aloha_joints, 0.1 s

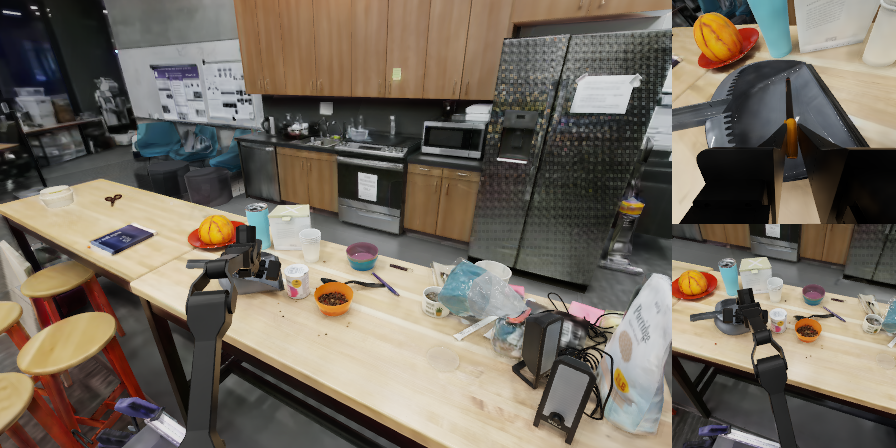R joints 32 140 116 -16 -6 13, 547 358 68, 60 49 -63, 45 -86 -24, 9. Camera -137 -335 660, 80 43 -42, 46 -89 -3
[0.553, 2.438, 2.022, -0.277, -0.099, 0.227, 0.11]

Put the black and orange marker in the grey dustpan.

[0.553, 2.440, 2.013, -0.266, -0.100, 0.236, 0.28]
